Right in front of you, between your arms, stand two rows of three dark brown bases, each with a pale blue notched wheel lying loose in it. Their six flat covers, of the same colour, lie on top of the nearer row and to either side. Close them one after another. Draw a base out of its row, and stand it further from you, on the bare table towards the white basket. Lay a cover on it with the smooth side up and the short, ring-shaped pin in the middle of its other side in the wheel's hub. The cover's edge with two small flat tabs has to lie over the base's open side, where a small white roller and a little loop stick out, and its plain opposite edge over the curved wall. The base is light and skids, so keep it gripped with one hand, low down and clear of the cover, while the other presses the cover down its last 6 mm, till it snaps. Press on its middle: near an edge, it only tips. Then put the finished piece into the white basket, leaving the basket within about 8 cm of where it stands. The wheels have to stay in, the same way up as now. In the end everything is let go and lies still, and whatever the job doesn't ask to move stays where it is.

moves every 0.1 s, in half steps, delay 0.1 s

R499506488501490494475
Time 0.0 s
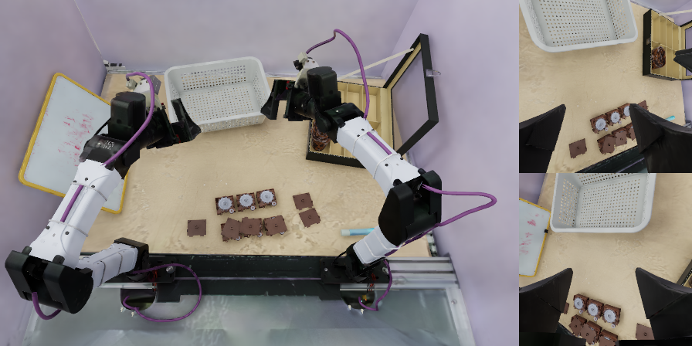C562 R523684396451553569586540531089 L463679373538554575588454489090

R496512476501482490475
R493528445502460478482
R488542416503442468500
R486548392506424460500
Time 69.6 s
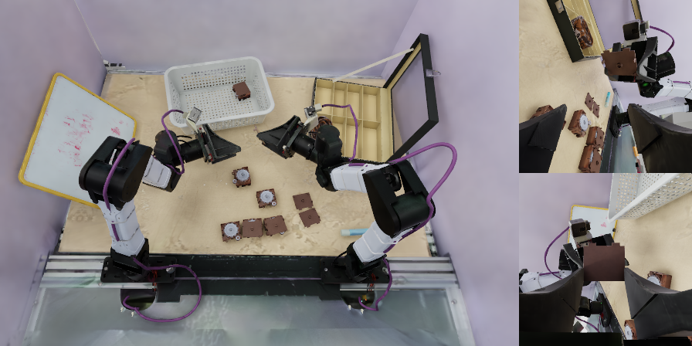C562 R513700381420517557537589525056 L496708375593501537520414452087

R512552463538444415490 L471556471596528541500
R516552461540442421490 L470560473594528541500
R520550460541440426490 L468560473592526543500
R518548456544432438490 L468556475592526541500
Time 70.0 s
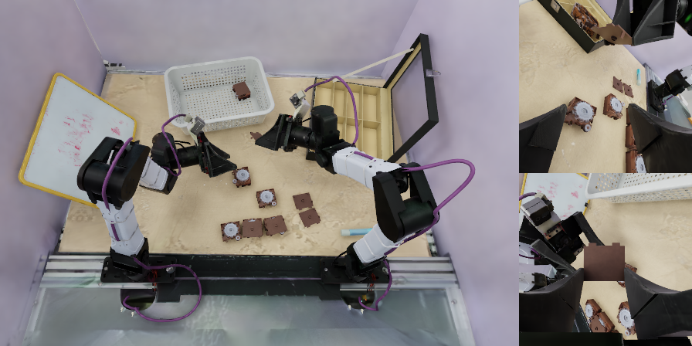C562 R515704381419538544558563552056 L492718371596507526526448419087

R516548455545426448490 L468552475591526539500
R512548455546418462490 L476556480577524534500
R510550457545412470490 L480564482564520528500
R510546459546406478490 L489566489542514520500
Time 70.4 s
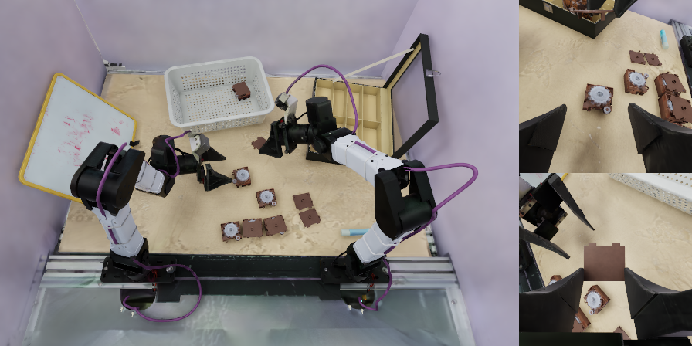C562 R517709379418550528548534581056 L489725368597515520522488403087

R512538461548404485490 L497570492527510513500
R512534461545408488490 L503562494513506507500
R514536459541412490490 L502544500508504503500
R512538457531426495490 L504516504508502501500
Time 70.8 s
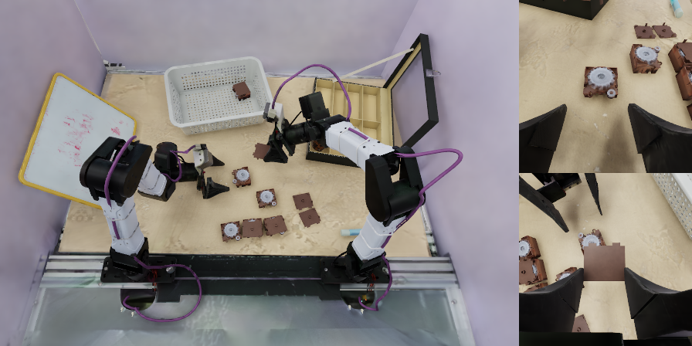C562 R518714378417556506513508599056 L488736367597519518519498402087

R510540459522438498490 L503502506508500499500
R508536461510456501490 L504498504
R503528466504470504490 L502500504
R501512474499482506490 L502504502
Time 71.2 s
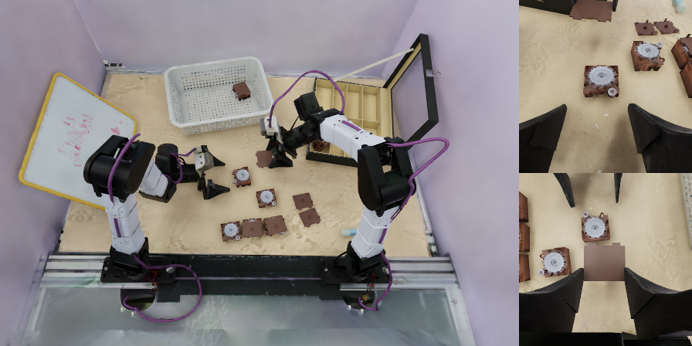C562 R520721376421561493489497599056 L489735367597518518518502402087

R498502480495490508490 L500506500
R498498480491494507490 L500506500
R500498480489496507490
R500498480489496507490
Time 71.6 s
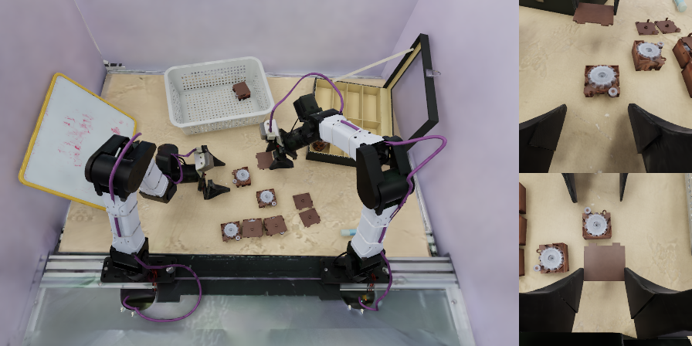C562 R520721376421561493487494599056 L489736367597518518518502402087

R500498480489496507490
R498498482489496507490
R498500484491498505490
R499500490496498504490
